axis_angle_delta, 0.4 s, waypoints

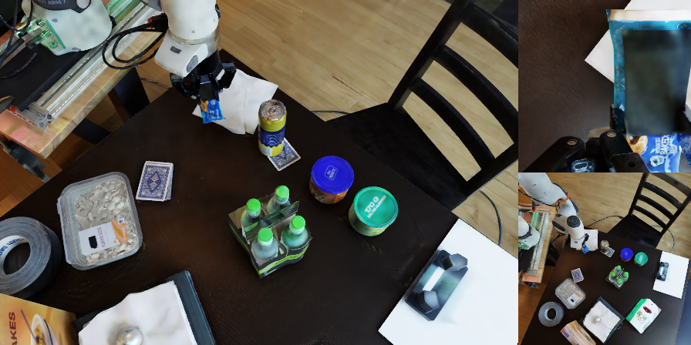R 368 -10 80, -1 1 -100, 71 71 0, 36. Camera 743 -429 774, -23 40 -89, 87 50 0

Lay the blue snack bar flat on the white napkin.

position: 1.0 6.1 -4.3; rotation: -0.71 -0.63 0.30 0.8; gripper: 3.6
